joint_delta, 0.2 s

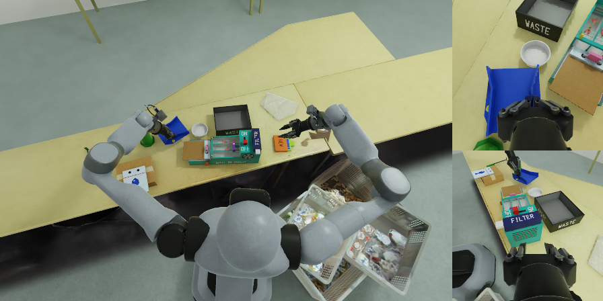R joints 32 35 -69 75 51 -18 -68, 571 -195 204, 14 66 -74, 98 -21 0, 45. L joints 131 36 -66 -70 -72 19 40, 593 378 74, 28 -32 -91, -76 -64 -1, 5. Camera -95 41 1249, 46 3 -89, 6 -100 0

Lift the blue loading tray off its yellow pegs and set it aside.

R510556504520497491493499 L565516494529486464477495
